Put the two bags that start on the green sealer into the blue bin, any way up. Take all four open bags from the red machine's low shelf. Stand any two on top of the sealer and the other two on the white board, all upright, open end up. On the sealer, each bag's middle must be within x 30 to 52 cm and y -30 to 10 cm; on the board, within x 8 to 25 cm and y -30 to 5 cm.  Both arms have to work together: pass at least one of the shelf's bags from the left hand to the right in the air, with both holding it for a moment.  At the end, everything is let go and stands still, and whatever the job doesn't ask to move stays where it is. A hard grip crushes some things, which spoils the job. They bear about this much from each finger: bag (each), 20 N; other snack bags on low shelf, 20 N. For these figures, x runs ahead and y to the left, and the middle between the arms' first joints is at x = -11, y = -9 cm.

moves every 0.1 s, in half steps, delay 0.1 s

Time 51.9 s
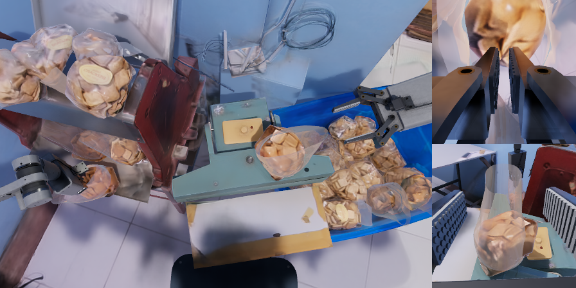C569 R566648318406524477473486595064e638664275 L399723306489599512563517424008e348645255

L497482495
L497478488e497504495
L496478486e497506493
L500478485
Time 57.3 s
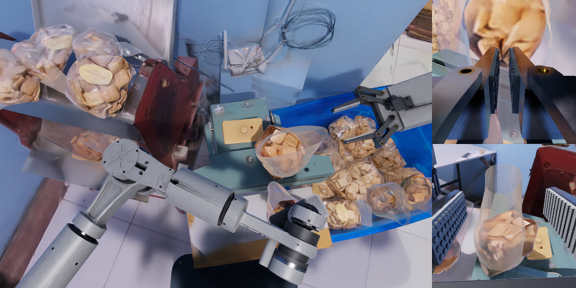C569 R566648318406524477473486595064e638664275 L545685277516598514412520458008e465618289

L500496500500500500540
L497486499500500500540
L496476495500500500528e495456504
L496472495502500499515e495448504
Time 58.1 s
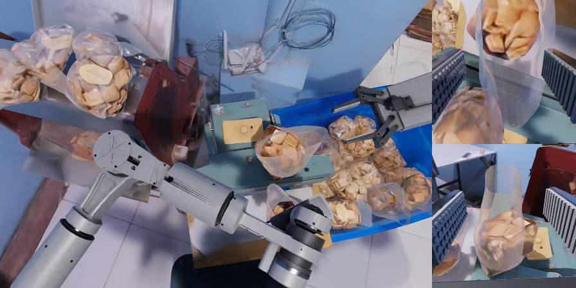C569 R566648318406524477473486595064e638664275 L544677275516598515411521458063e465608289

L497472497e492454502
L496470500
L497472497
L497472497
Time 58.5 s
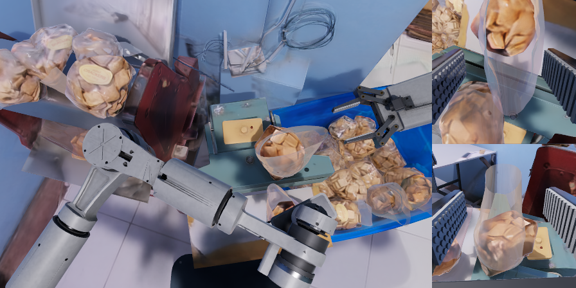C569 R566648318406524477473486595064e638664275 L544672274516598514411520459063e464602289

L497474497e493466499
L497486499e493474499
L499496503
hold
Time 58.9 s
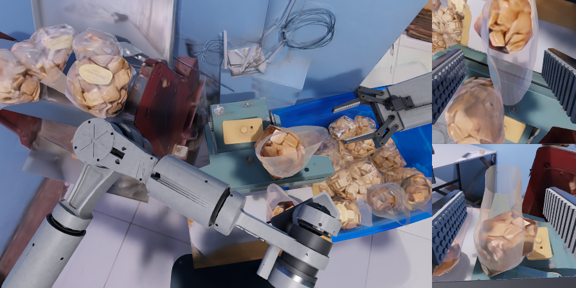C569 R566648318406524477473486595064e638664275 L543667274516598515411521459063e463598289

hold
L494500501497500499500e492506506
L478500501493502499500e477526517
L460500503486502498500e458552528
L440502508478502495500e435576537
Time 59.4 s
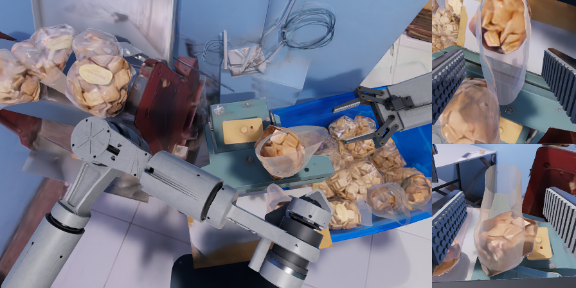C569 R566648318406524477473486595064e638664275 L539668274516598510411519458063e459602291

L418504518472500493500e417600539
L397508530472498493500e400618531
L379516538473494490500e387628517
L360528545475490489500e372636500
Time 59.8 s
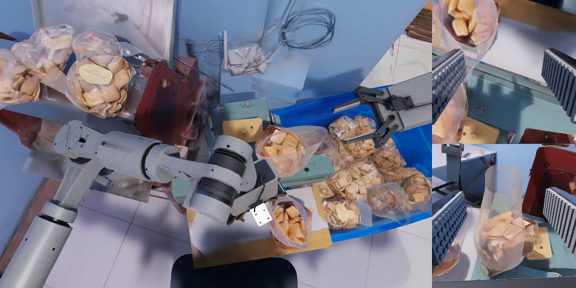C569 R566648318406524477473486595064e638664275 L519669279521598492412515456063e441623297

L342538549478486490500e367634480
L329548544481482493500e365628461
L322556534485480496500e371614445
L324556520488478497500e379598435
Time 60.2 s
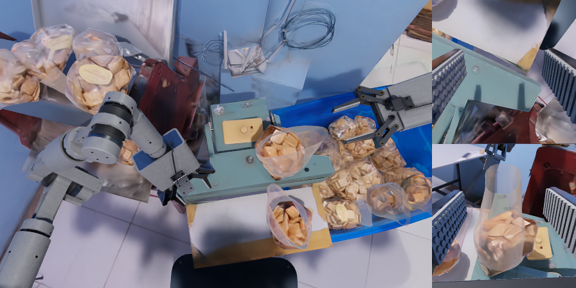C569 R566648318406524477473486595064e638664275 L479678290528594481419513443063e411652291

L336552508491478500500e395580430
L360546497493482503500e416558438
L395534491495486504500e437538450
L439518493497492503500e464520470
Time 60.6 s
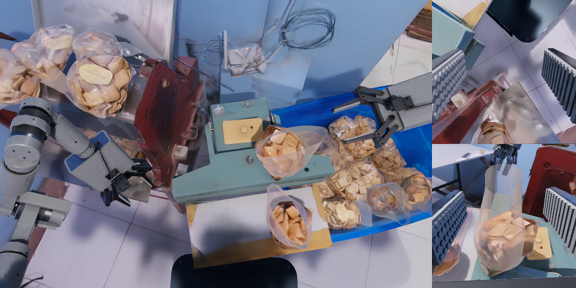C569 R566648318406524477473486595064e638664275 L449688290529594480427508432063e393666279

L479506497e488508488
L496502500
hold
hold
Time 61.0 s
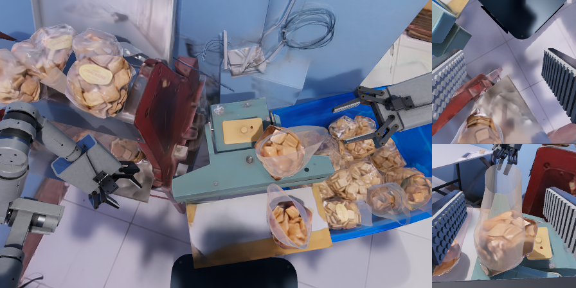C569 R566648318406524477473486595064e638664275 L446689290528594480427507432063e389668276

hold
L495502503496496495500e490504492
L474510516487484486500e462514469
L442522536479466474500e428522439
L401534553477450464500e402524411
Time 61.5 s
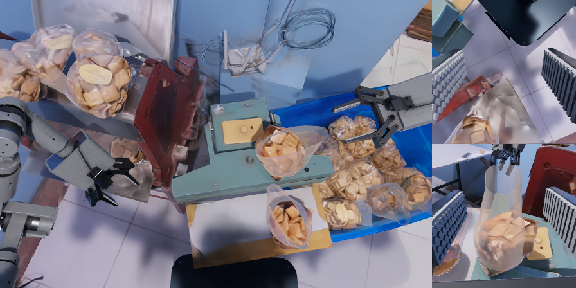C569 R566648318406524477473486595064e638664275 L443690293538590477434509425063e383669271

L357542562481440463500e390516390
L319544562488434468500e388500382
L294542549495434476500e398486384
L291538529501440484500e415478394
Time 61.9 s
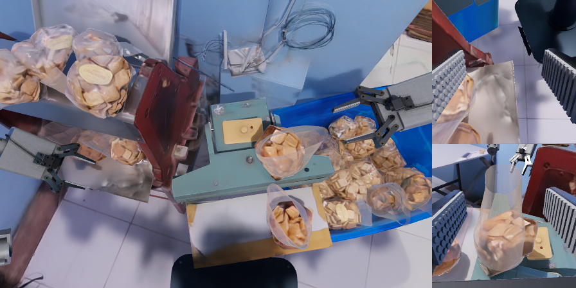C569 R566648318406524477473486595064e638664275 L404699308569572497482513402063e360670248

L324526511503452492500e437476417
L390514500503472497500e464482451
L457506498502490499500e487492482
L493502499
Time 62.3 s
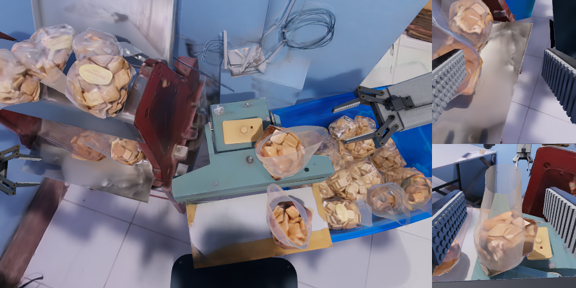C569 R566648318406524477473486595064e638664275 L379703309570570515506516401063e350667234

hold
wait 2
L495500509499498498500e501496506
L484502532500492496500e500492520
L470502558501486493500e503486534
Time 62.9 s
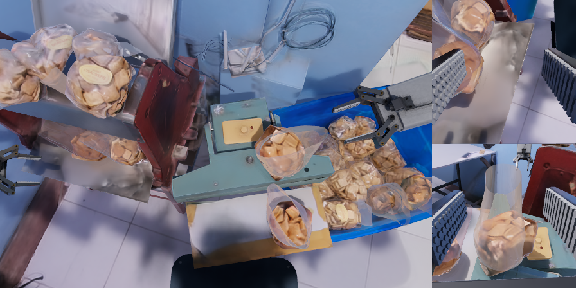C569 R566648318406524477473486595064e638664275 L378704311571568516508515401063e350666236

L460502576502482490500e504480547
L459504583503478488500e505476553
L462508579501478488500e507472552
L468510570499480489500e507470552
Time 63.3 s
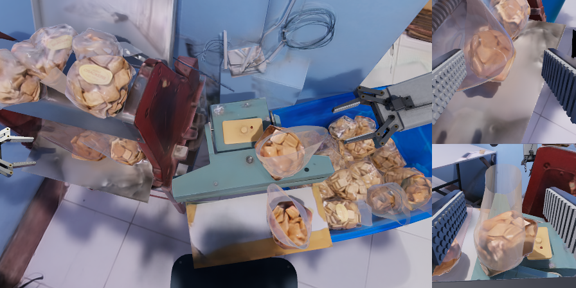C569 R566648318406524477473486595064e638664275 L369706329573562529525515404063e351661246

L478508557499484487500e506470546
L487506539499488489500e505474535
L496502524500494496500e504488518
L499500507e502494508
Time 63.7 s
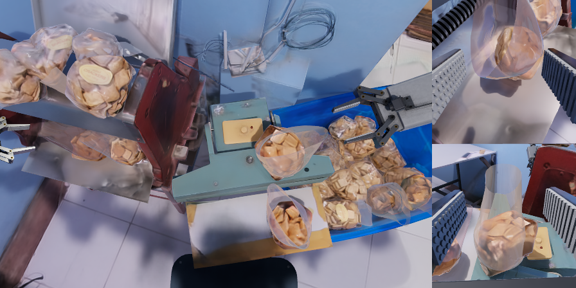C569 R566648318406524477473486595064e638664275 L365708338574558536535512407063e352657253

L499498503
hold
hold
hold
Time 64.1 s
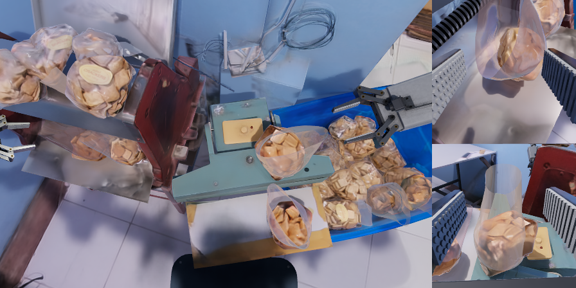C569 R566648318406524477473486595064e638664275 L365707338574557536535513407063e352656255

hold
L509508505499500498485
L517516508499498498485
L520516510500498500488
L519520509
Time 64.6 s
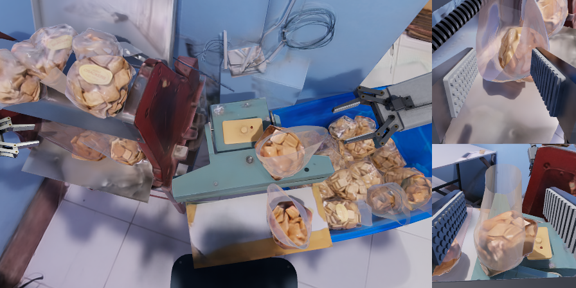C569 R566648318406524477473486595064e638664275 L367710340573558536536513408044e353658255

L518518509
L517514508
L517514508
L518516509
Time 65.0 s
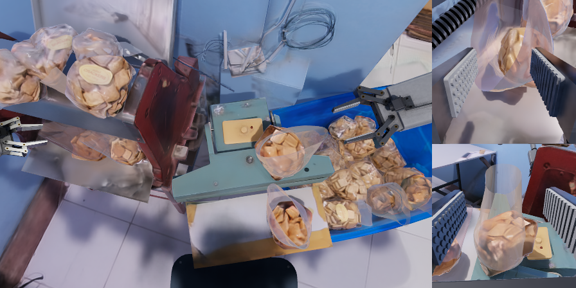C569 R566648318406524477473486595064e638664275 L370713342573557537536513408045e355660255

L518518511
L520518510
L520516510
L515514508
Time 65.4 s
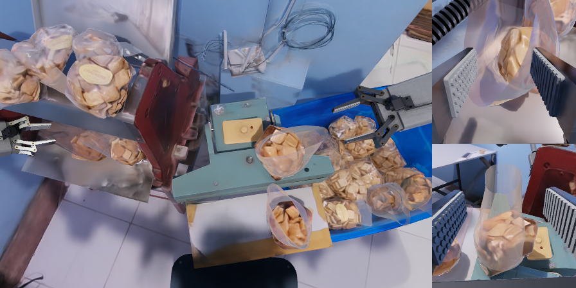C569 R566648318406524477473486595064e638664275 L374716344573557537536513408045e357662256

L517512508
L519516509497500499500
L520518510
L519516513
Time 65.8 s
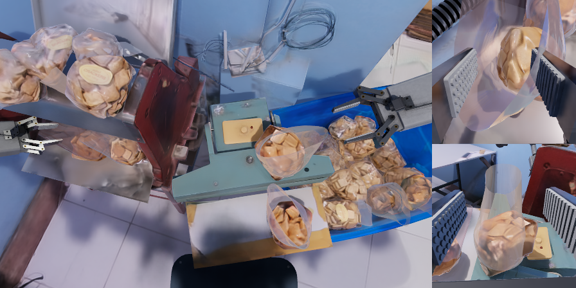C569 R566648318406524477473486595064e638664275 L378720346573558536536512408045e360663258

L520516510
L517512508
L508502503
L503490501
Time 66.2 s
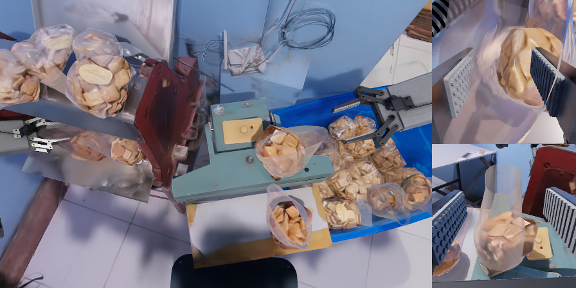C569 R566648318406524477473486595064e638664275 L381722348574558536536511408045e362664259

L500486500500500500463
L500488500500500500463
L500488500500500500473
L498486501501500502492
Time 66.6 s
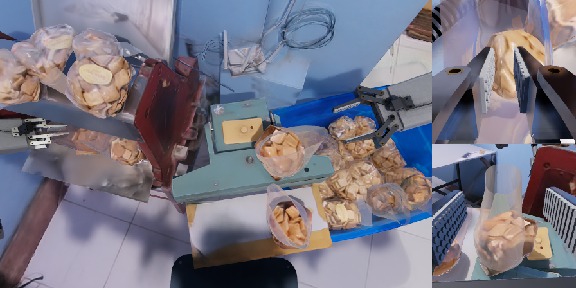C569 R566648318406524477473486595064e638664275 L381720348573558536536511407010e361664259

L498488501
L500488500
L497492488
L494498477
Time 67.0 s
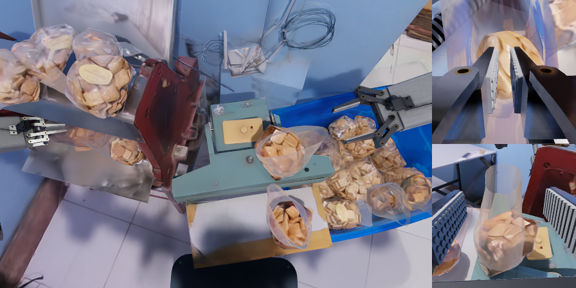C569 R566648318406524477473486595064e638664275 L381717348573558536536512407010e361665257

L491500471
L494502472
L494502472
L494502472
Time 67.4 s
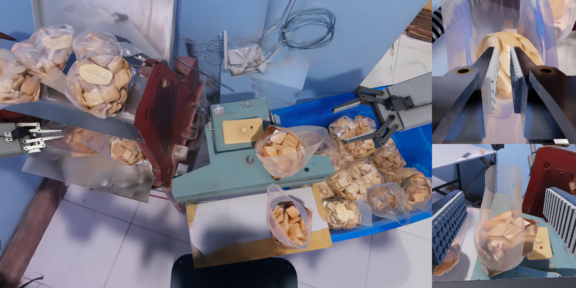C569 R566648318406524477473486595064e638664275 L380717341573558536536512407010e359668251

L492502473
L494500478
L495500480
L495500480
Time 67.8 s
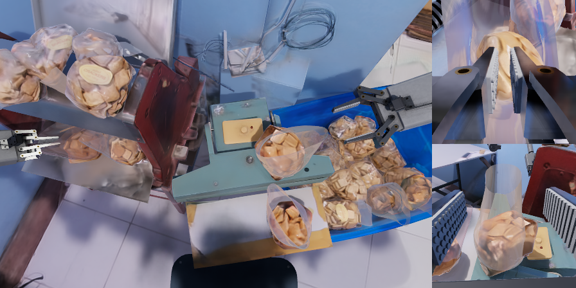C569 R566648318406524477473486595064e638664275 L378717336573558536536512407010e358670246

L496500482
L495502485
L496502486
L496500486
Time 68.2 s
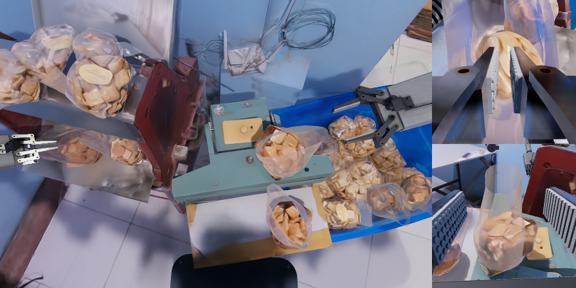C569 R566648318406524477473486595064e638664275 L378717333573558536536512407010e357671243

L497500488
L498500490
L498500490
L498500490
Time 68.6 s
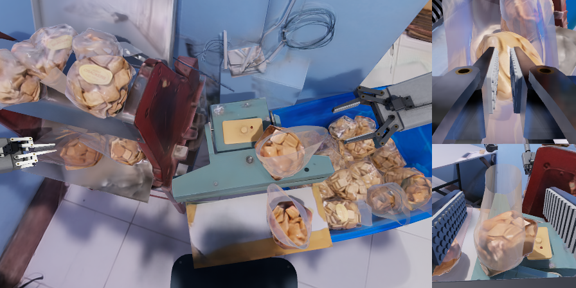C569 R566648318406524477473486595064e638664275 L377717331573558536536512407010e357672241

L498500492
L499500494
L499500494
L497500495
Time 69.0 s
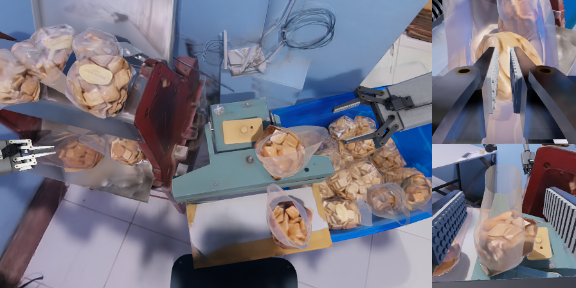C569 R566648318406524477473486595064e638664275 L377717329573558536536512407010e357673239

L498500496
L500500496
L500500496
L497500495
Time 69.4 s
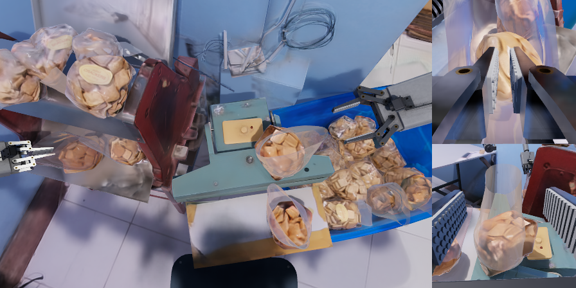C569 R566648318406524477473486595064e638664275 L376717328573558536536512407009e356673238

L497500495
L498500496
L500500496
L500500496
